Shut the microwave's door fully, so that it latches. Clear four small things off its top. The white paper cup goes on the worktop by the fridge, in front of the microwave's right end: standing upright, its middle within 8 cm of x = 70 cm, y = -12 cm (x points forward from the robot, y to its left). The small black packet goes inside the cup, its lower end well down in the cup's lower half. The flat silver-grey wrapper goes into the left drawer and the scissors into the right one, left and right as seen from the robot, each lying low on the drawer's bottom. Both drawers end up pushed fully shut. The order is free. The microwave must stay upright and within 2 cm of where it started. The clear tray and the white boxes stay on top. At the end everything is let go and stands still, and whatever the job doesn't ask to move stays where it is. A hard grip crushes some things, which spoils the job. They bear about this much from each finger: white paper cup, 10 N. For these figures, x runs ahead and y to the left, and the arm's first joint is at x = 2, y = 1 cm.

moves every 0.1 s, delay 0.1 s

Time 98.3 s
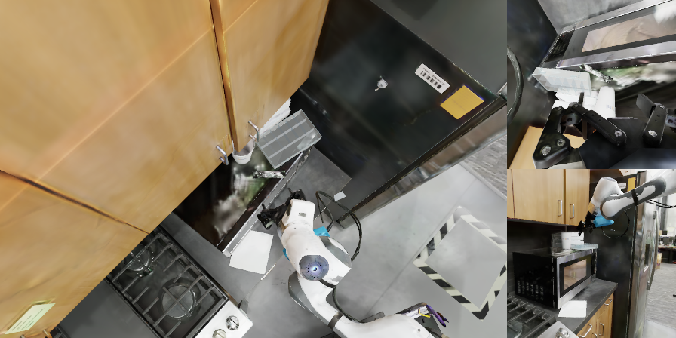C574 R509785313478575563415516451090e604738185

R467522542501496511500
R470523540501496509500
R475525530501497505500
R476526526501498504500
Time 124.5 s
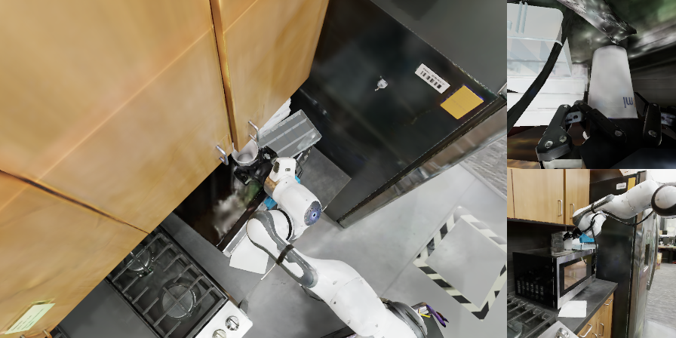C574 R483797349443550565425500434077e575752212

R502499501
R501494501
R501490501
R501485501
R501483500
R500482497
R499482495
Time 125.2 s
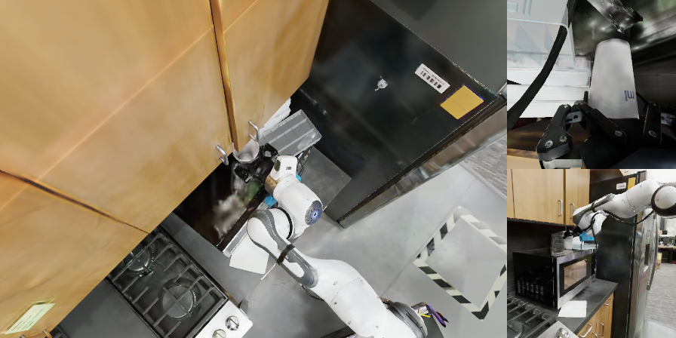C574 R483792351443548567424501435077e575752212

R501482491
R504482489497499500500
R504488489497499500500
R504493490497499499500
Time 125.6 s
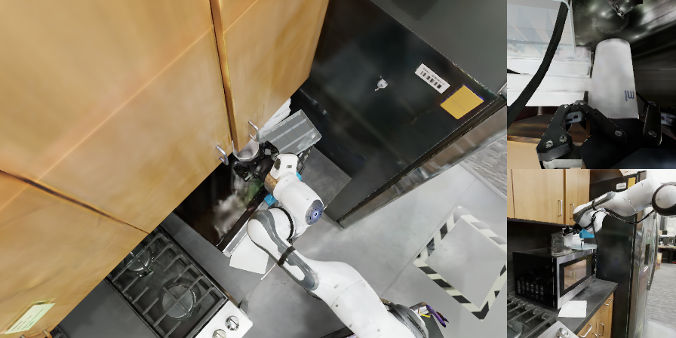C574 R483787350443548567424501435077e576751210

R503499491497499499500
R502502491497499499500
R502503491497499499500
R502503492497499499500
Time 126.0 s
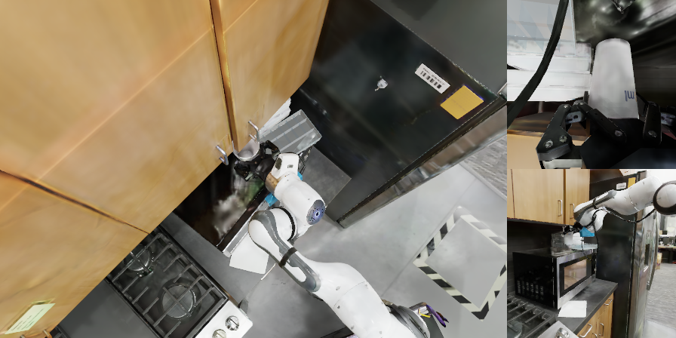C574 R484786350443548567424501435077e576751210

R503502492497499499500
R503501493
R503500495
R502500497
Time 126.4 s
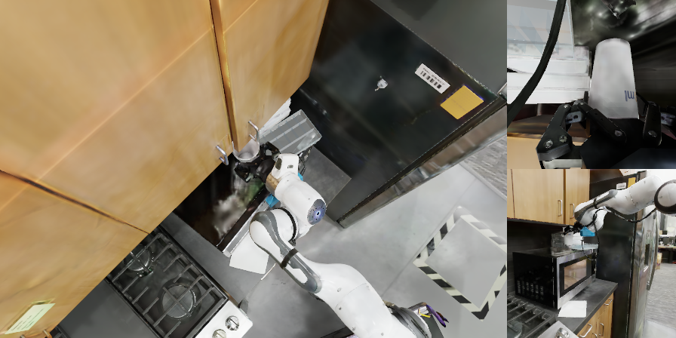C574 R484786348443550565425500434077e577750209

hold
hold
R499501501
R498500502
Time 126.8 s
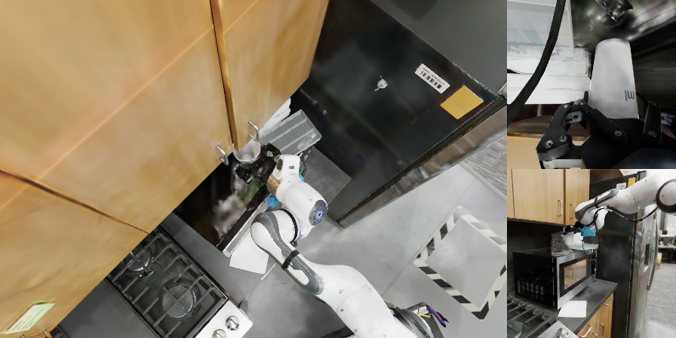C574 R485786347443551565425500434077e578749208

R499500502
R499500502
R499500502
R499500502
R499500502
R499500502
R507498492501498500500
R516496482501496500500
R525494472500494500500
R532492463501492500500
R538492458501492500500
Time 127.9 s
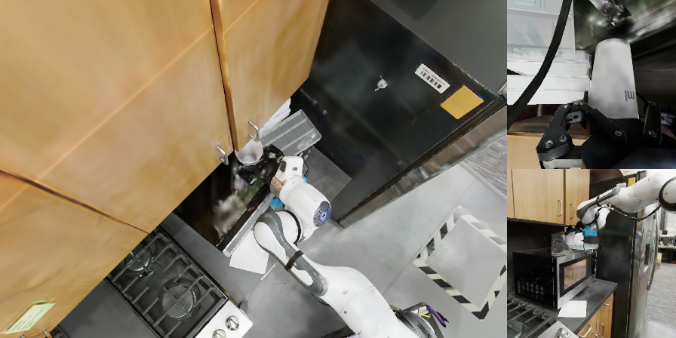C574 R489786345441550563426499432077e581747205

R541493454500492499500
R533496461500493499500
R535498464500494499500
R538500466501495499500
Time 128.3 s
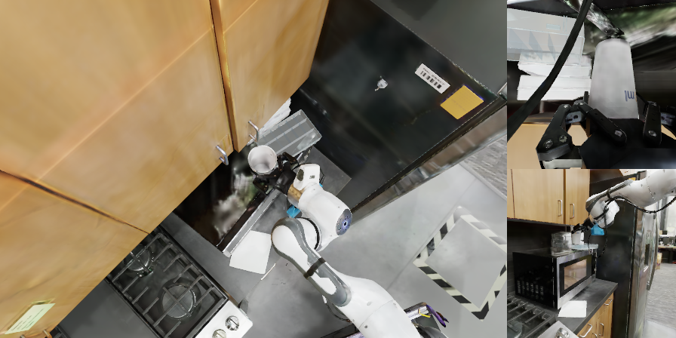C574 R499783336438550560430499429077e590742197

R537502470501496499500
R541502471501497499500
R544501471501497500500
R542501473501497500500
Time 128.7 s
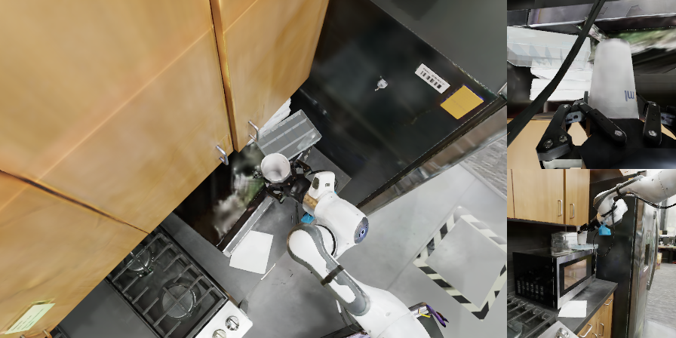C574 R510784330438551560430499428077e597739190

R545504476501497500500
R547507478
R544509481
R543516487
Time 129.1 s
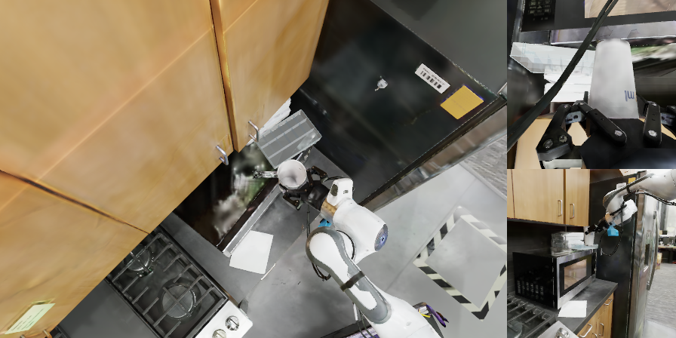C574 R523786326437551559431499428077e604738185

R540521492
R537524497
R534528503
R531530507502498500500
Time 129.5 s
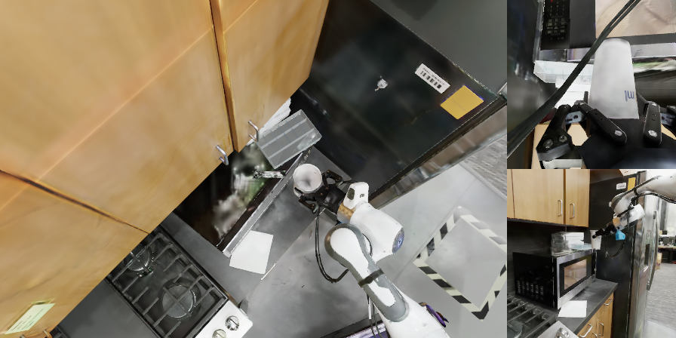C574 R534793326437551559431498428077e608738182

R528530510503498500500
R526533514503498499500
R525534517503498499500
R524534519503499499500
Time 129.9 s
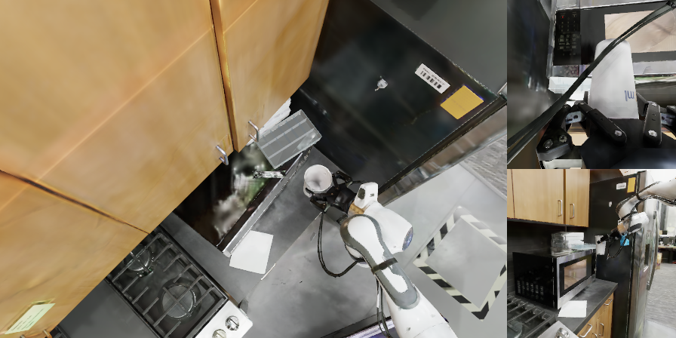C574 R543803329437551558431498427077e608738185

R524536520
R523536522503499499500
R522535522503499499500
R521536524503499499500
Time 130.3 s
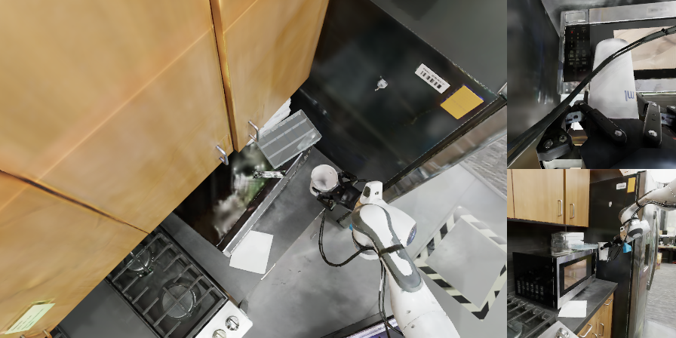C574 R550815332436552557432497427077e605739190

R519537526504499499500
R518537526504500499500
R515539527504500499500
R513541527504500499500
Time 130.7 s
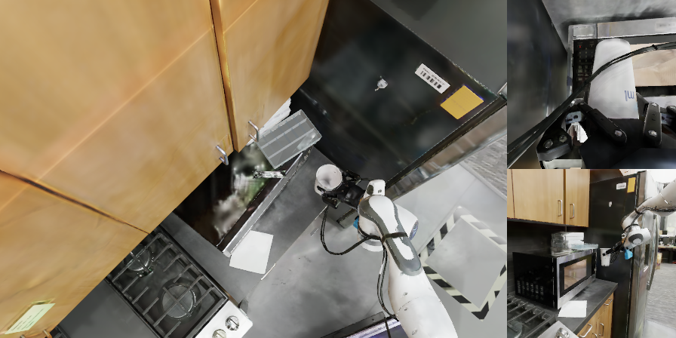C574 R556827336436552557432497427077e601741198

R512540526504500499500
R510542526504500499500
R509543527504500499500
R508542526504500499500
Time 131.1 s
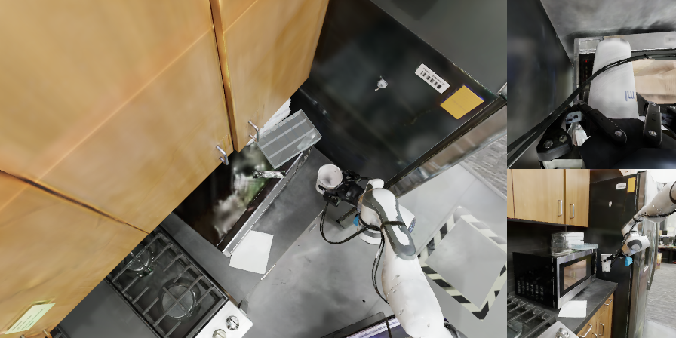C574 R558840340436552557432497427077e596744206

R508544526504500499500
R508545525504500499500
R507541524504500499500
R507541521504500499500e492522534
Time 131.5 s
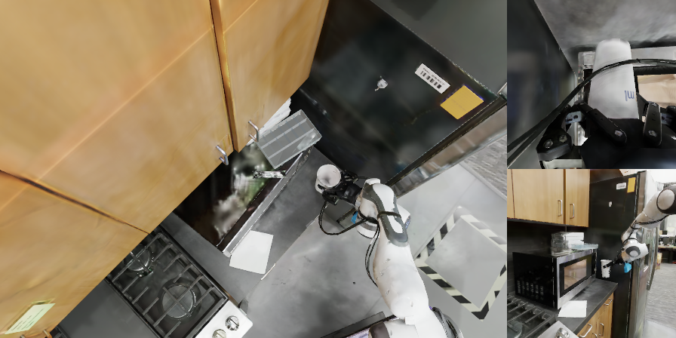C574 R560853344436552557432496427077e591749215

R506538519505500499500e494521531
R504528516505500499500
R503525513505500500500
R501521511504500500500
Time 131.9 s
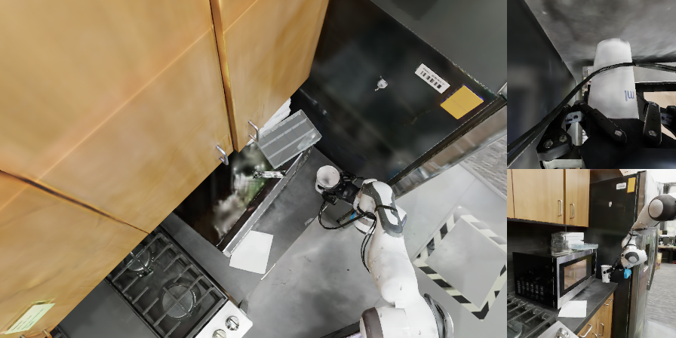C574 R561864346436552556432497426077e589754222

R500519510504501500500
R501513510504501500500
R501512509505501500500
R501510509505500500500
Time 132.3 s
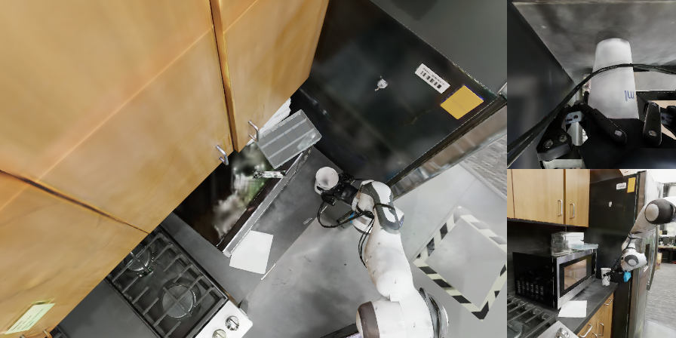C574 R561869346436552556432497427077e588756225

R501510509505500500500
R502510509504500499500
R502509509504501499500
R501509509504501500500
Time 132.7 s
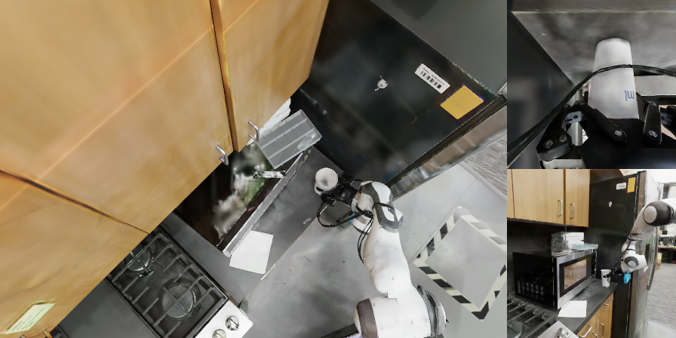C574 R561872346436552556433497426078e587757227

R501508508504501500500
R501506508504500500500
R501504508504500500500
R502501509504501500500
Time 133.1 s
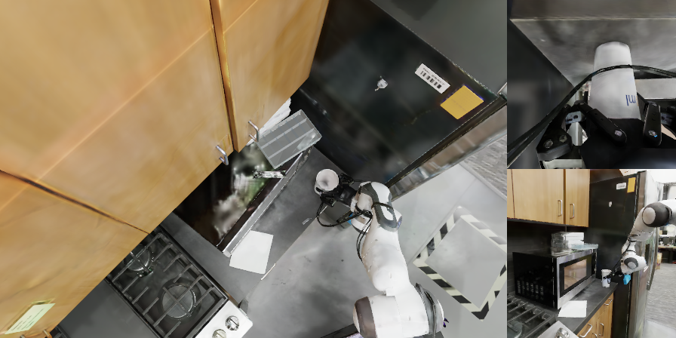C574 R561874346436552556433497426078e587758227

R501500509504501500500
R501500508504501500500
R501500508504501500500
R502501507504500499500
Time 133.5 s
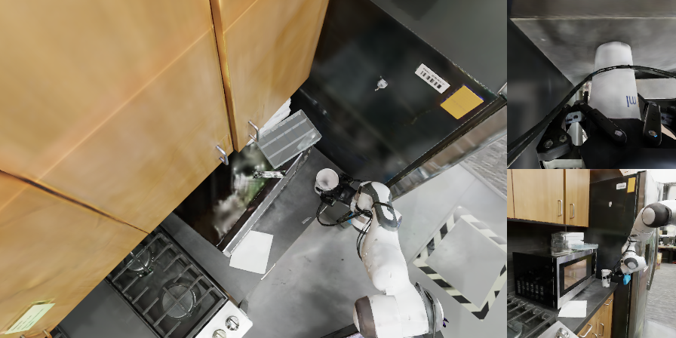C574 R561874347436551557432498426077e587759228

R502501505
R501501503
hold
hold
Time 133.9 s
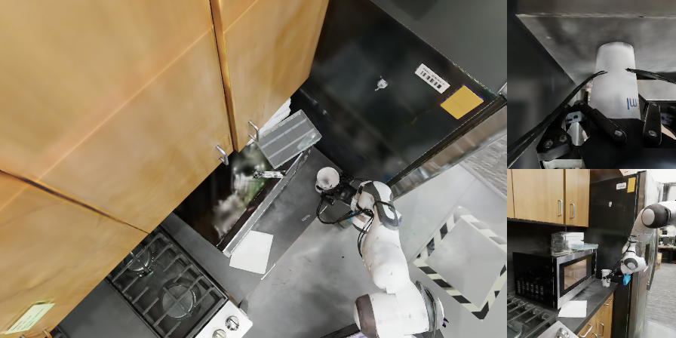C574 R562874348436550559432500426077e587759229

hold
hold
hold
R500499497499500500513
R499499496500500500513
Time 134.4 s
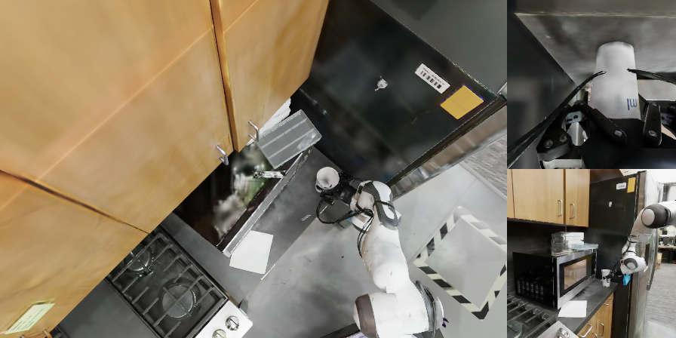C574 R562874348436550559432500426080e587760229

R499499494499500500510
R499499493
R508497485
R516495477
R526491468
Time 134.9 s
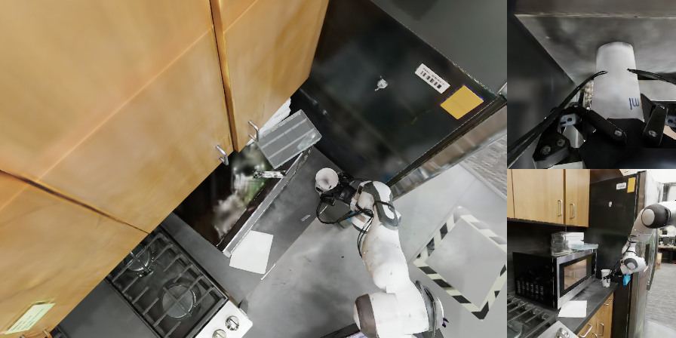C574 R562875347437551559432500426090e588759228

R532486462
R536475456
R537466452
R526450451498496498500
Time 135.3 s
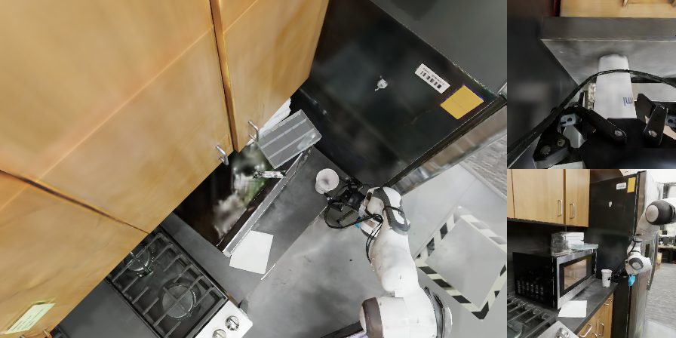C574 R573873340438551559431501427090e592754223

R515437452495493496500
R498426456492491492500
R488420461489491490500
R478419467489490488500
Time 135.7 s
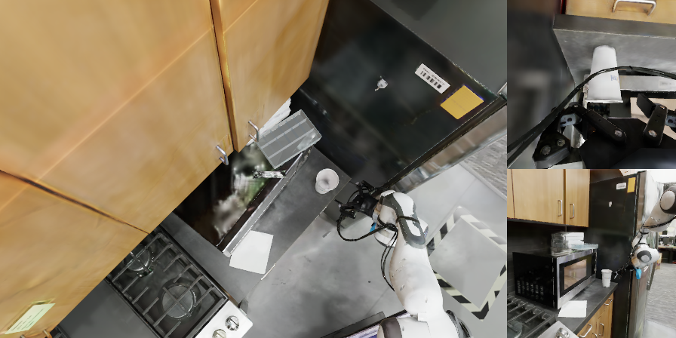C574 R576855331437559551439503421090e600745209

R474422472489489488500
R470428480490487490500
R469432488492486491500
R464437498493484494500
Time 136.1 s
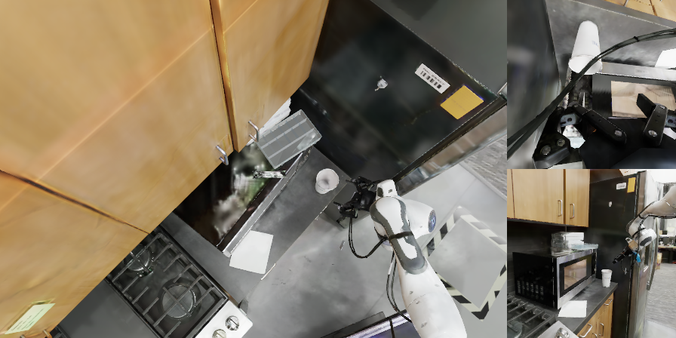C574 R567832326437569536453503412090e605740196

R461441505494482496500
R457446513495480497500
R455450520495478498500
R453456526496478497500
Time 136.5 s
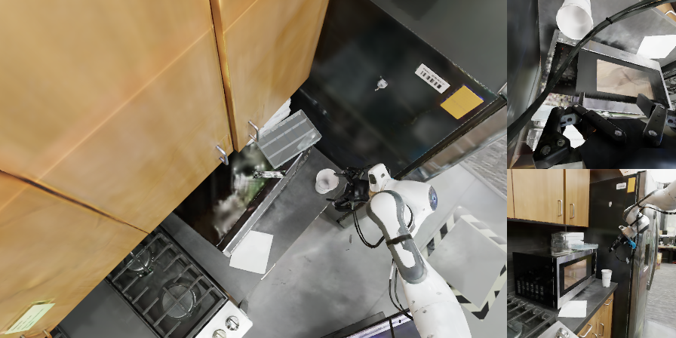C574 R553811326431569520474502403090e604740197

R452461530496477497500
R456477529497482496500
R461490526497486496500
R467500521497490497500
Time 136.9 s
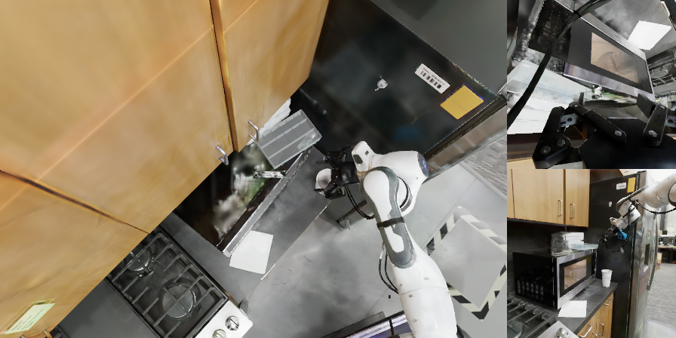C574 R539800332428569505495502400090e597745208

R476502516497494498500
R482505511497497499500
R487506507
R489506504
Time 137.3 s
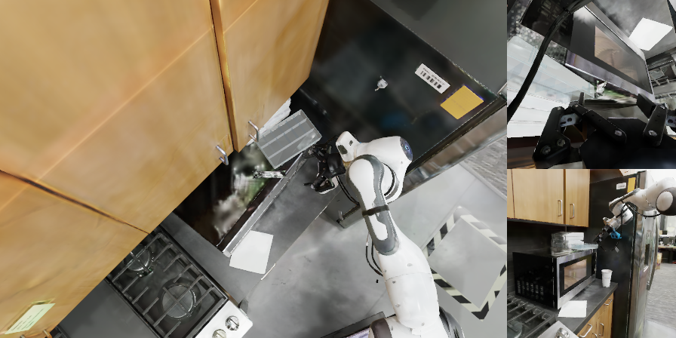C574 R531802335429570500502502400090e593749216

R491506502
R491505502
R491505502
R491506502
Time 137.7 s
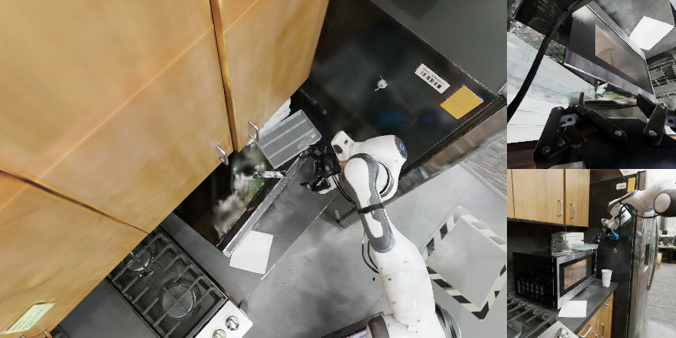C574 R529803335429570499503501400090e592750217

R491506502
R493505503
R495503504499503499500
R496502504500503499500
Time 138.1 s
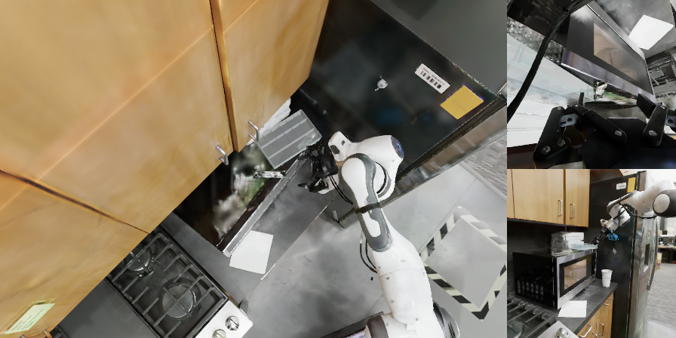C574 R527805334429570497504500400090e591750217

R497501504500503499500
R497501504500503499500
R497501504499503499500
R497501503499503499500
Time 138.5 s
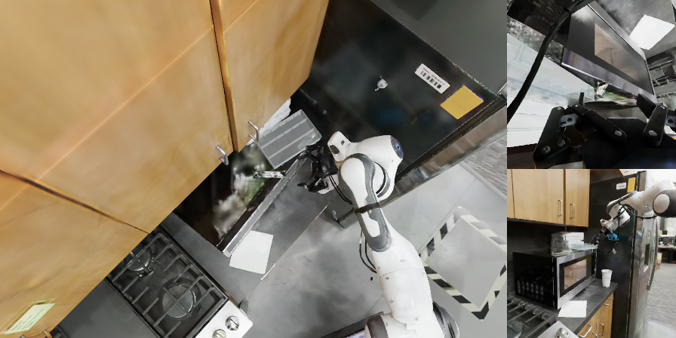C574 R527804335429570498503501400090e591750217

R498502502
hold
hold
R502501500
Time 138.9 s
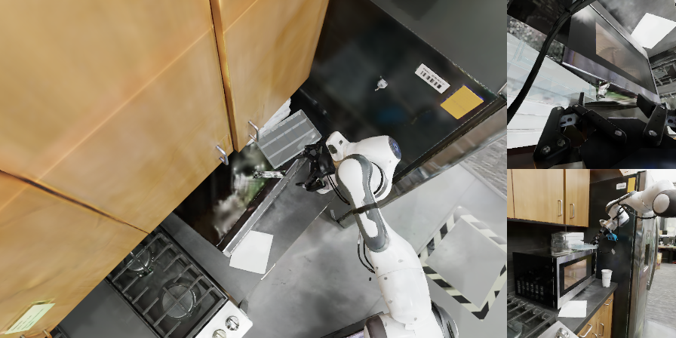C574 R526805335429570499501500400090e591750217

R503500500
R502500499
hold
hold
